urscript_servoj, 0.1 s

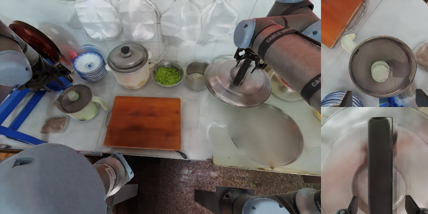R joints -81 -104 -92 -75 90 39, 592 -346 215, 0 0 -100, -50 -86 0, 70. L joints -49 -78 -113 -71 88 181, 416 479 258, 12 5 -99, -64 77 -4, 88. Camera 75 1 766, 46 6 -89, 8 -100 -3
servoj([-1.4107, -1.8085, -1.6036, -1.3015, 1.5736, 0.6795]) # right
rq_move(50) # right
servoj([-0.8498, -1.3677, -1.9786, -1.2475, 1.5304, 3.1595]) # left
rq_move(0) # left

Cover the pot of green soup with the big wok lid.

servoj([-1.4107, -1.7805, -1.4683, -1.4649, 1.5736, 0.6795]) # right
rq_move(0) # right
